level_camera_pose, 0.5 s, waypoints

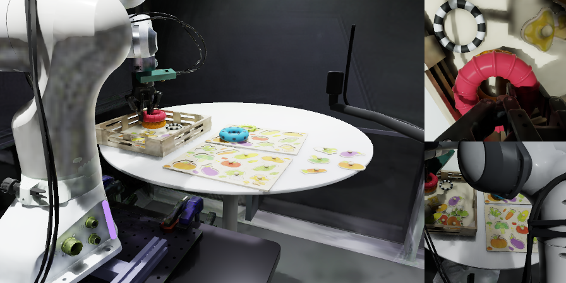R -244 329 1197, 0 100 0, -78 0 -62, 28. Camera 371, 0 33 94, 100 0 0
R439582549500600500422500438028

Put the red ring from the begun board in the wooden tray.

R439582548500600500421499439000
